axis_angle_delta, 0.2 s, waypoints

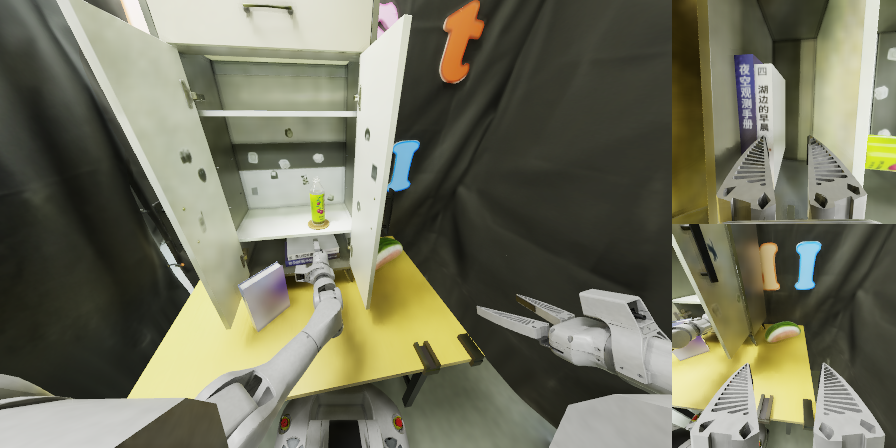R 194 -400 343, 84 22 -49, 25 -97 1, 119. L 582 114 228, 97 19 -15, 14 5 99, 72. Base. Camera -114 24 765, 86 0 -51, 0 -100 0

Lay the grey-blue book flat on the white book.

right position: 0.0 0.0 0.0; rotation: -0.71 -0.15 -0.69 0.1
left position: -0.5 -0.1 0.1; rotation: 0.31 -0.94 -0.14 0.1; gripper: 7.2
base: 0.0 0.0 0.0
